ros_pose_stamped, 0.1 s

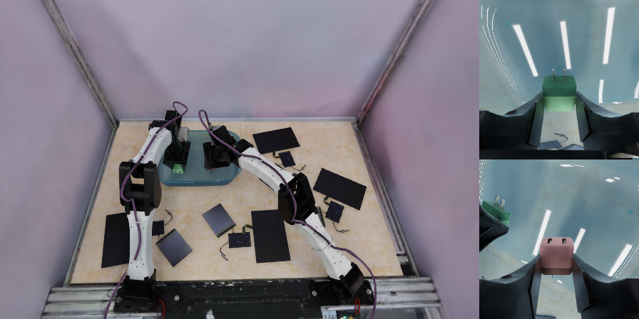R 476 122 50, 46 46 -76, 35 -88 -32, 41. L 477 254 36, 19 -5 -98, -13 -99 2, 41. Camera -127 43 949, 57 -3 -82, -3 -100 2
right_pose: {position: {x: 0.4758, y: 0.1223, z: 0.0498}, orientation: {x: -0.929, y: -0.126, z: -0.278, w: 0.210}}
right_gripper: {position: 0.0412}
left_pose: {position: {x: 0.4769, y: 0.2535, z: 0.0360}, orientation: {x: 0.993, y: -0.066, z: 0.099, w: 0.018}}
left_gripper: {position: 0.0412}

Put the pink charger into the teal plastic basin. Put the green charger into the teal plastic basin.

right_pose: {position: {x: 0.4787, y: 0.1296, z: 0.0528}, orientation: {x: -0.926, y: -0.116, z: -0.293, w: 0.208}}
right_gripper: {position: 0.0142}
left_pose: {position: {x: 0.4840, y: 0.2550, z: 0.0381}, orientation: {x: 0.992, y: -0.053, z: 0.116, w: 0.006}}
left_gripper: {position: 0.0142}
